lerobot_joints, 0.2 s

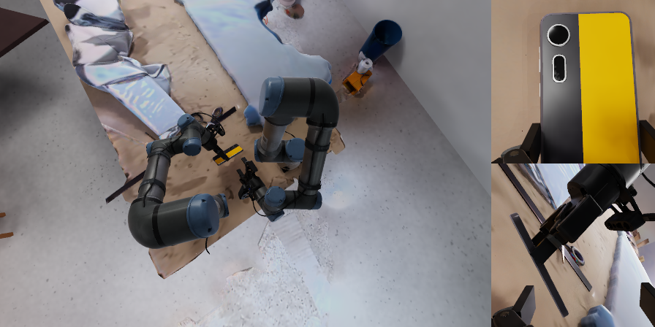R joints 58 -79 -138 -120 57 107, 85 -39 175, 94 6 -32, 31 -49 82, 87. L joints -107 -90 -131 -79 66 65, 177 8 78, -56 -26 -79, -78 -15 61, 79. Camera -56 13 1163, 13 -8 -99, -50 -87 0
{"right_j1.pos": 58.4, "right_j2.pos": -79.4, "right_j3.pos": -137.5, "right_j4.pos": -120.1, "right_j5.pos": 57.0, "right_j6.pos": 106.7, "right_grip.pos": 100, "left_j1.pos": -106.9, "left_j2.pos": -90.0, "left_j3.pos": -131.3, "left_j4.pos": -79.5, "left_j5.pos": 66.1, "left_j6.pos": 65.3, "left_grip.pos": 90}

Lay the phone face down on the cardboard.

{"right_j1.pos": 58.5, "right_j2.pos": -79.4, "right_j3.pos": -137.5, "right_j4.pos": -120.1, "right_j5.pos": 57.1, "right_j6.pos": 106.7, "right_grip.pos": 100, "left_j1.pos": -108.0, "left_j2.pos": -85.7, "left_j3.pos": -136.8, "left_j4.pos": -68.4, "left_j5.pos": 67.4, "left_j6.pos": 67.8, "left_grip.pos": 44}
